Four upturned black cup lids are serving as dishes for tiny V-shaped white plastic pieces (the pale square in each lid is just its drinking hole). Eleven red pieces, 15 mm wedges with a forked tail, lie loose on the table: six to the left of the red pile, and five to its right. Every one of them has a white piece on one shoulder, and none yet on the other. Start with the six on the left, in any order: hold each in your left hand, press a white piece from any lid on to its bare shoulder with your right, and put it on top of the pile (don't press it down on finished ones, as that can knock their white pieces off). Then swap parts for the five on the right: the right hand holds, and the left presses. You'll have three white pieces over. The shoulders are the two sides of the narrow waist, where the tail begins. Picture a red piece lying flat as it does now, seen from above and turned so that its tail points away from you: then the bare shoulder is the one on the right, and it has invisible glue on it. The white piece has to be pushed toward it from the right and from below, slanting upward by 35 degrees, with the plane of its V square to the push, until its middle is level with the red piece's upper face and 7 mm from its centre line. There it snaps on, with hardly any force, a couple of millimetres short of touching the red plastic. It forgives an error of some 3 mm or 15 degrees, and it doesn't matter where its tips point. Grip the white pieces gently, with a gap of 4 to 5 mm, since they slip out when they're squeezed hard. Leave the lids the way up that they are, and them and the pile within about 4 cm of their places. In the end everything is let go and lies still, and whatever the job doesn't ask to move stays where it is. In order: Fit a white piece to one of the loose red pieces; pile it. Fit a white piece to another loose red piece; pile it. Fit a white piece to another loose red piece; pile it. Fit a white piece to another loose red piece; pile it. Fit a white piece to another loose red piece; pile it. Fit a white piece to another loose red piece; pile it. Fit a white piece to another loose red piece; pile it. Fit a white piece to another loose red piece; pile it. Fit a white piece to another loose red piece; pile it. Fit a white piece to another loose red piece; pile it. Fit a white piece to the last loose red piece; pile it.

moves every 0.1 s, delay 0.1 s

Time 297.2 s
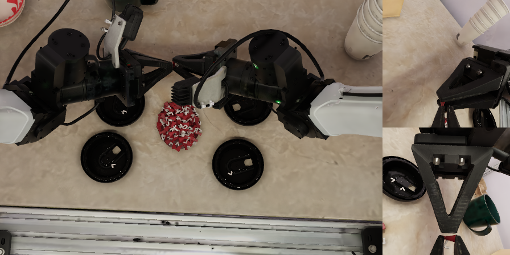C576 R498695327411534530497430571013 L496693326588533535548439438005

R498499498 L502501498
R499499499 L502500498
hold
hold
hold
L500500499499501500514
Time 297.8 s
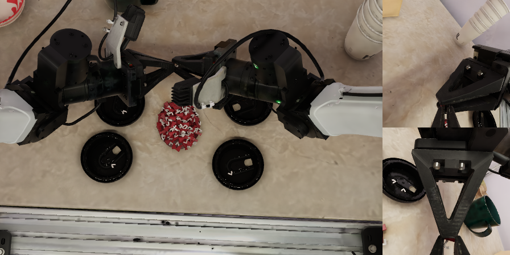C576 R498694327410534529497430571013 L497693326588533534548439437005

L500500499499501500514
L500500499499501500510
hold
hold
hold
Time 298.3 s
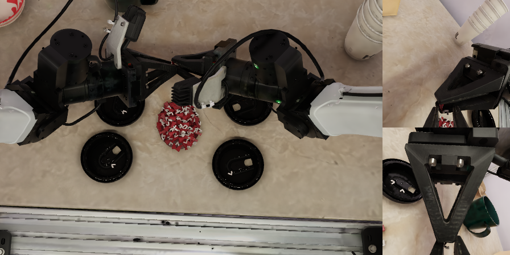C576 R498694327410533529497429571013 L497693325588533533547438437018

L496500500
L494499499
L486497494499499503500
R500501500498501499500 L479495488498499504500
R500502497493502497500 L473496478495499509500
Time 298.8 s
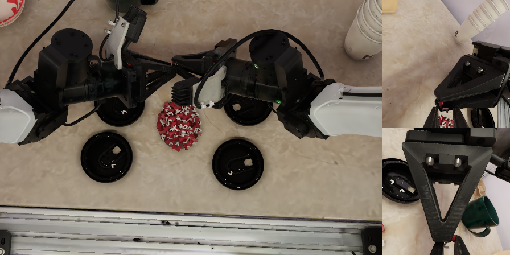C576 R498694327410533530497429571013 L496693324588535532548437438018

R500502495488503495500 L468499472492499513500
R500502491479506491500 L467508467489499520500
R498499487474508488500 L466519462486498526500
R497499485469511486500 L464529458485499532500
R500504482466514483500 L464531456485499534500
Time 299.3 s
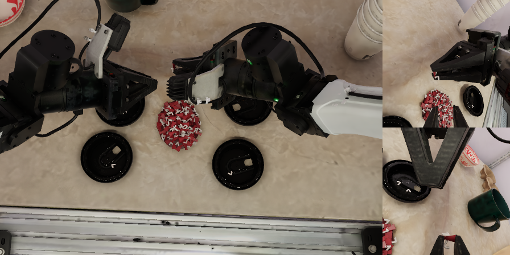C576 R497693325415545528497444583013 L487690314580553528558440445018

R505513481465516480500 L464527457487501535500
R508518479465517477500 L463523459489501536500
R510518478466518475500 L461521459491502537500
R511516478468519475500 L459521458492503538500
R512518478470520473500 L457520458494505538500
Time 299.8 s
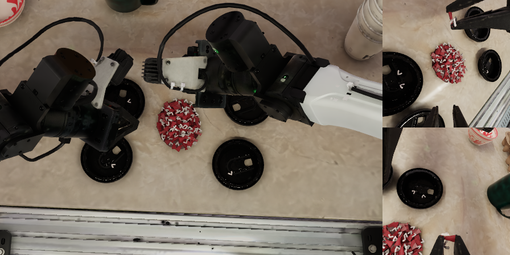C576 R495690321430568522505474596013 L479696299556581516576458450018

R515526477470521471500 L455518459495506538500
R517533475471522468500 L456517463496506537500
R519534474473522467500 L458517466497506536500
R520530473476522466500 L462518475497504531500
R521525474478522466500 L466518482497503526500
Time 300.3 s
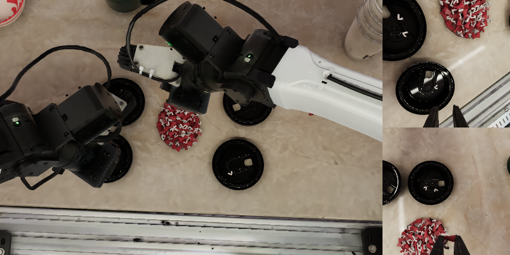C576 R494691316454588514524497597013 L471700284525597507581484443018

R523524475482521467500 L472515491498500519500
R525523476484520468500 L479511496499499514500
R527528478487516471500 L484509498500499510500
R525530481489512474500 L486507499500499508500
R525535484491508478500 L488506499500500507500
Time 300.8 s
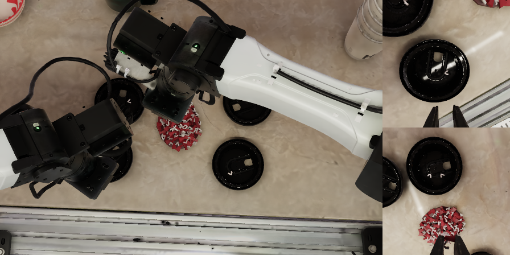C576 R494695311480598506542503591013 L467703282513599505582492443018

R522536487492505481500 L488505499500500507500
R519533489494503485500 L488505499500500507500
R514528491495502488500 L488504499500500507500
R511521492496501490500 L489504499500500506500
R511519492496501491500 L490503499500500505500
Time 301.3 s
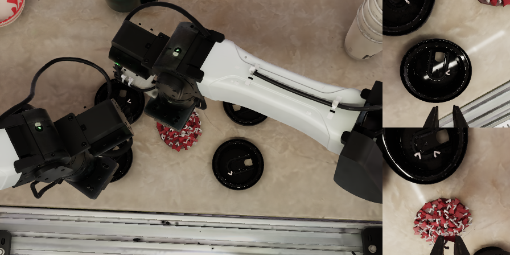C576 R498702310490600502546503589013 L466704282511599505582494443018

R510518492496501492500 L493502500501500504500
R509516493497501492500 L495502500
R509515493497501492500 L498501500
R509515493497500492500
R509514493497500493500
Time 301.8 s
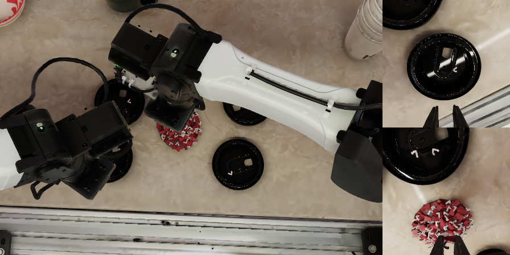C576 R498704310492600502547503588013 L464704283507600506582498443018

R508512493497500493500
R508511493497500493500
R508511493497500494500
R506508494498500495500
R504502497
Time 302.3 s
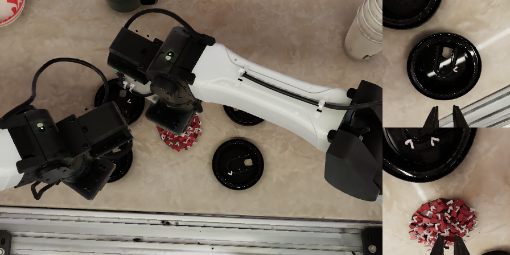C576 R499707308497600499546502589013 L464704282507600506582498443018

R503500499
hold
hold
hold
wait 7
R499499501500500501509
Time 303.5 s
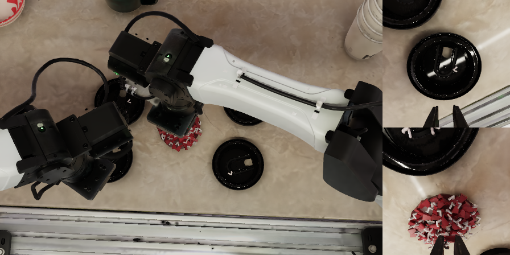C576 R500707307498600499547502589013 L464704282507600506582498443018

R499500501500500501509
R499500501500500501507
hold
hold
hold
